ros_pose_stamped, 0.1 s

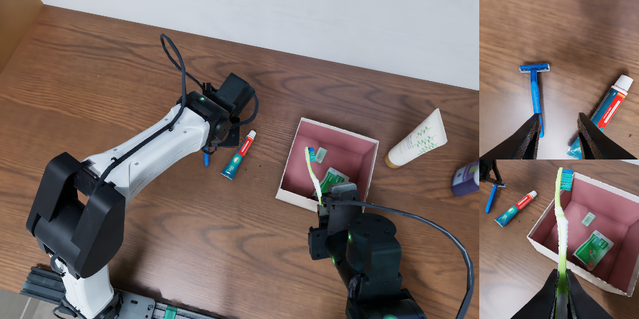R 285 -137 167, 67 29 -68, 40 -92 0, 8. L 428 120 75, 31 11 -94, 24 -97 -4, 36. Camera 141 -9 760, 33 8 -94, 24 -97 0
right_pose: {position: {x: 0.2851, y: -0.1371, z: 0.1670}, orientation: {x: -0.898, y: -0.187, z: -0.390, w: 0.080}}
right_gripper: {position: 0.0083}
left_pose: {position: {x: 0.4283, y: 0.1203, z: 0.0755}, orientation: {x: -0.979, y: -0.115, z: -0.164, w: 0.039}}
left_gripper: {position: 0.0357}

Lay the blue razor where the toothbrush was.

right_pose: {position: {x: 0.2884, y: -0.1141, z: 0.1607}, orientation: {x: -0.896, y: -0.197, z: -0.387, w: 0.090}}
right_gripper: {position: 0.0020}
left_pose: {position: {x: 0.4105, y: 0.1451, z: 0.0828}, orientation: {x: -0.975, y: -0.152, z: -0.162, w: 0.027}}
left_gripper: {position: 0.0369}
